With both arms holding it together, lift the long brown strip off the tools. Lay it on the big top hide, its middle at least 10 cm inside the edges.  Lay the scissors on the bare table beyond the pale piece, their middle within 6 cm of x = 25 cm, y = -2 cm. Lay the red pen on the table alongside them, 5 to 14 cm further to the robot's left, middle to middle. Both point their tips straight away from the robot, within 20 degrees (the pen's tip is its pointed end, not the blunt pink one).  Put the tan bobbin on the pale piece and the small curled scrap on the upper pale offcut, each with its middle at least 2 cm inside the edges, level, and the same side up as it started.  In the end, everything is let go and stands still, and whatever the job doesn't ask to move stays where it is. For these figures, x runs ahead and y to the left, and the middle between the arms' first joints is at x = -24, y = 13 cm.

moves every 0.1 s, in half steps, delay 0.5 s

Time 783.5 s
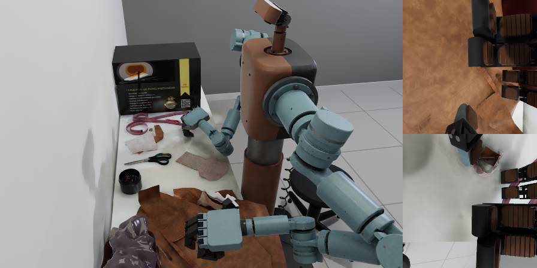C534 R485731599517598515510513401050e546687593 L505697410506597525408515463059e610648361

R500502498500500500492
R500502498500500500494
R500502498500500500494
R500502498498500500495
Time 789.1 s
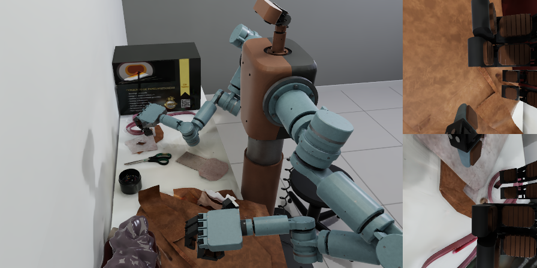C534 R433722591511598517541511409050e519680593 L505697410506597525408515463060e610648361

R494506519
R500500504
hold
hold
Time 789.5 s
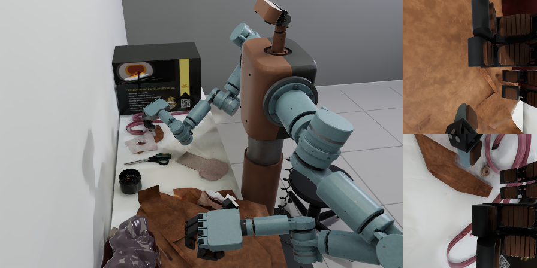C534 R436722604515598509512507401050e514676589 L505697410506597525408515463060e610648361

R497514510500500500491
R492526519500500498491
R494528515
R495528507
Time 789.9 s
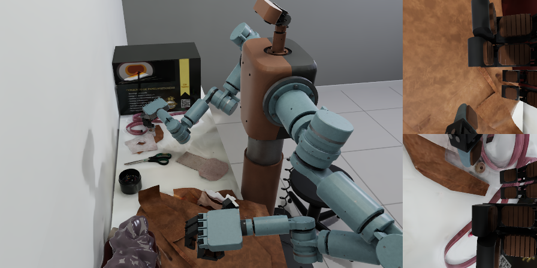C534 R435723606515599509511507401048e512675589 L505697410506597525408515463060e610648361

R496524502
R498520500
R498512500502500500494
R498504498502500500494
R500502496500500500492e495490487
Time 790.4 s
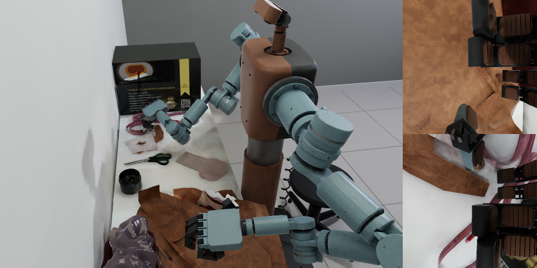C534 R434729609515598509511507401040e511673587 L505697410506597525408515463060e610648361

R498504496500500500495e497492492
R498506498500500500494
R500506496500500498495
R500504496500500498493
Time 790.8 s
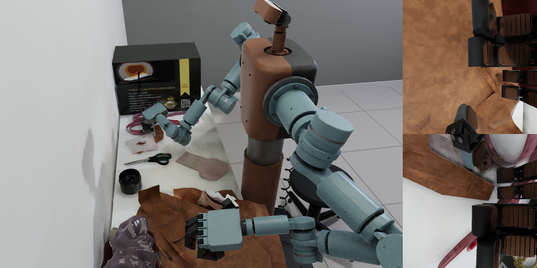C534 R434732609515598509510508401033e509668581 L505697410506597525408515463060e610648361

R500502498500500500495
R500502498500500500495
hold
R500498500
